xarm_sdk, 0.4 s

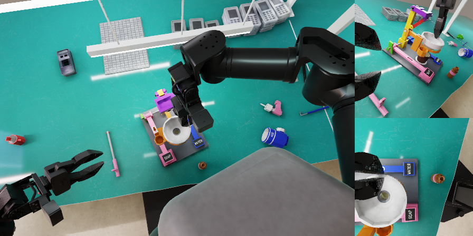R 338 -28 138, -24 -5 -97, -25 97 1, 5. L 276 301 152, 32 -77 -56, -64 26 -72, 40. Camera 168 51 861, 27 -6 -96, -21 -98 0
right.set_servo_cartesian([337.6, -27.6, 138.1, 179.6, -14.5, -165.7])
right.set_gripper_position(50)
left.set_servo_cartesian([275.7, 300.6, 151.8, -127.8, -24.3, -139.7])
left.set_gripper_position(364)

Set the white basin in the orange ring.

right.set_servo_cartesian([336.5, -27.5, 129.5, 179.5, -14.6, -165.6])
right.set_gripper_position(0)
left.set_servo_cartesian([275.9, 300.4, 152.1, -127.8, -24.2, -139.8])
left.set_gripper_position(368)
